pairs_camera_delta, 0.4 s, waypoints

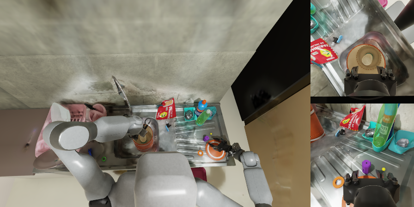R 438 293 1193, -45 -13 89, 77 -57 30, 58. L -105 215 1083, 7 35 93, -54 80 -26, 64. Camera 1378, 1 -47 -88

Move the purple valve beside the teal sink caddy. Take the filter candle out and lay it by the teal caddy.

R: position x=-7 y=-7 z=+5 rotation rx=+1.5 ry=-0.6 rz=+2.0 grip=+1 | L: position x=+6 y=+1 z=+17 rotation rx=+3.9 ry=+7.8 rz=+30.7
